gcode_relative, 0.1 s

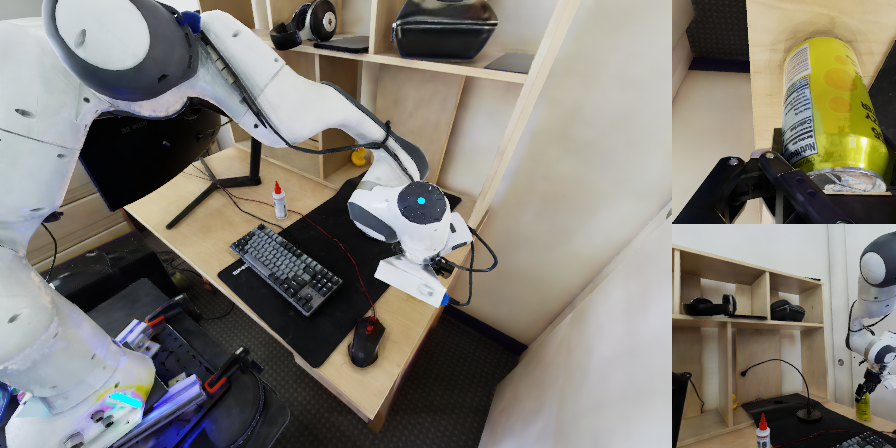R 592 -379 86, 47 0 -88, 0 100 0, 65. Camera 94 -467 628, 61 44 -65, 58 -81 -1

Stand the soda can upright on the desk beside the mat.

G91 G1 X-0.3 Y0.6 Z-0.5 A0.0 B0.1 C0.0 S88.2
